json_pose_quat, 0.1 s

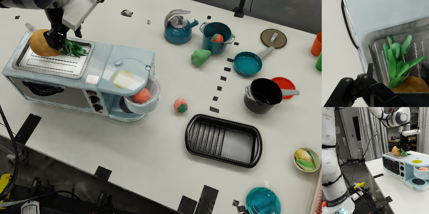R 600 67 233, -3 1 -100, -97 23 3, 73. Camera 96 -322 874, 47 10 -88, 20 -98 0
{"arm": {"position": [0.600, 0.067, 0.233], "rotation": [0.007, 0.620, -0.784, -0.014], "gripper": 0.073}}

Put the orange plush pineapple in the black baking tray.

{"arm": {"position": [0.599, 0.067, 0.218], "rotation": [0.002, 0.613, -0.790, -0.002], "gripper": 0.033}}
